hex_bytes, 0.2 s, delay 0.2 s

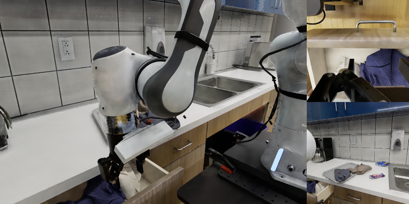R -66 376 457, 6 99 11, -74 12 -67, 73. Camera 397, 0 32 95, 100 0 0

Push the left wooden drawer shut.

8C080E92A8847707EBDC8
